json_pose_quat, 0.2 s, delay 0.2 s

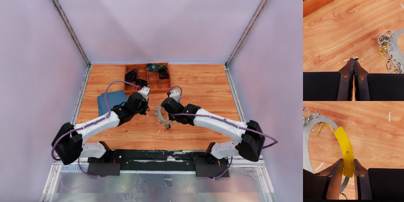R 224 -85 137, 64 12 -76, 22 -98 4, 18. L 273 65 134, 68 -46 -58, -49 -87 11, 2. Camera -167 19 944, 51 2 -86, 1 -100 -1
{"right": {"position": [0.224, -0.085, 0.137], "rotation": [0.022, -0.931, -0.109, -0.347], "gripper": 0.018}, "left": {"position": [0.273, 0.065, 0.134], "rotation": [0.165, 0.865, -0.200, 0.430], "gripper": 0.002}}

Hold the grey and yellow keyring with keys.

{"right": {"position": [0.237, -0.087, 0.142], "rotation": [-0.004, -0.920, -0.092, -0.380], "gripper": 0.000}, "left": {"position": [0.277, 0.053, 0.143], "rotation": [0.172, 0.856, -0.186, 0.451], "gripper": 0.000}}
